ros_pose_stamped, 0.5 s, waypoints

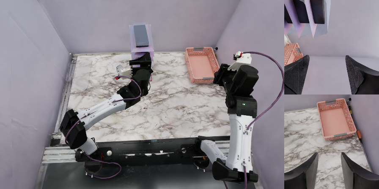R 283 -358 371, 94 -18 -30, -19 -98 0, 43. L 379 -4 366, 100 3 -4, 4 2 100, 68. Camera -148 45 959, 49 -3 -87, -4 -100 1
right_pose: {position: {x: 0.2826, y: -0.3578, z: 0.3711}, orientation: {x: 0.802, y: -0.077, z: 0.590, w: 0.056}}
right_gripper: {position: 0.0428}
left_pose: {position: {x: 0.3790, y: -0.0044, z: 0.3657}, orientation: {x: 0.498, y: 0.521, z: 0.494, w: 0.485}}
left_gripper: {position: 0.0677}

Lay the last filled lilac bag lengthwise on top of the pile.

right_pose: {position: {x: 0.2825, y: -0.3576, z: 0.3709}, orientation: {x: 0.802, y: -0.077, z: 0.590, w: 0.056}}
right_gripper: {position: 0.0426}
left_pose: {position: {x: 0.3748, y: 0.0006, z: 0.3662}, orientation: {x: 0.506, y: 0.519, z: 0.496, w: 0.477}}
left_gripper: {position: 0.0689}
